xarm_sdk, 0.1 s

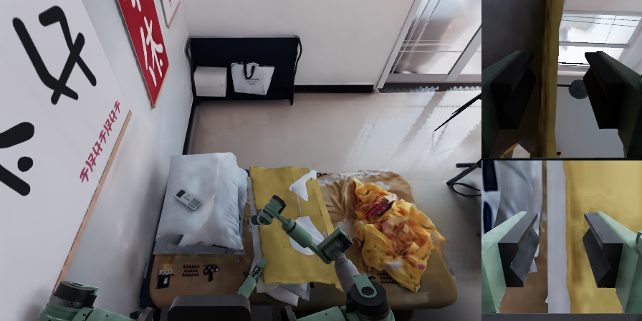R 520 -151 389, 41 4 -91, 3 -100 -3, 32. L 319 -176 372, 81 -59 -2, 4 2 100, 34. Camera -109 -61 1609, 65 0 -76, 0 -100 0
right.set_servo_cartesian([519.9, -151.1, 388.7, -178.3, -24.1, 1.1])
right.set_gripper_position(358)
left.set_servo_cartesian([319.4, -175.6, 371.6, 91.2, 2.1, 53.9])
left.set_gripper_position(385)

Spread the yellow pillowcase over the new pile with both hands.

right.set_servo_cartesian([524.8, -156.4, 426.8, -178.3, -24.1, 1.0])
right.set_gripper_position(388)
left.set_servo_cartesian([327.3, -138.9, 374.2, 91.2, 2.1, 56.3])
left.set_gripper_position(424)
